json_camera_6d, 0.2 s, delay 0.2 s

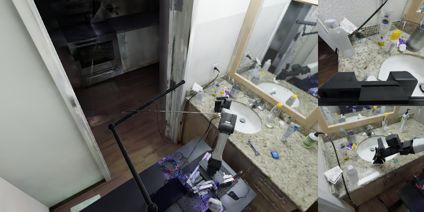R 520 29 1575, -10 -27 96, 99 -7 8, 26. Camera 1185, 0 -70 -72
{"arm": {"position": [0.520, 0.029, 1.575], "rotation": [-0.049, -0.961, -0.274, 0.994, -0.074, 0.084], "gripper": 0.026}}

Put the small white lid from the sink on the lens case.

{"arm": {"position": [0.521, 0.031, 1.580], "rotation": [-0.052, -0.961, -0.272, 0.993, -0.078, 0.085], "gripper": 0.020}}
